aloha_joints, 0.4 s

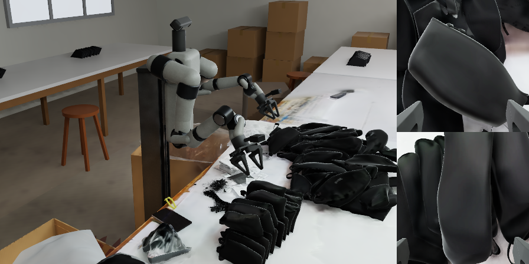R joints 17 -2 32 -147 23 89 19, 430 -377 198, 55 -36 -76, -54 -84 1, 73. L joints 33 54 40 -144 62 58 -5, 447 297 196, 69 -24 -68, -26 -96 7, 58. Torso joints 676. Base. Camera 593 -1799 861, -24 91 -34, 97 26 0
[0.578, 0.941, 0.694, -2.509, 1.077, 1.006, -0.086, 0.65, 0.298, -0.031, 0.557, -2.560, 0.393, 1.554, 0.340, 0.81, 0.676, 0.000, 0.000, 0.000]

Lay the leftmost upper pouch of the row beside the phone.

[0.578, 0.941, 0.697, -2.509, 1.073, 1.001, -0.092, 0.66, 0.268, -0.070, 0.524, -2.413, 0.293, 1.447, 0.324, 0.82, 0.679, 0.000, 0.000, 0.001]
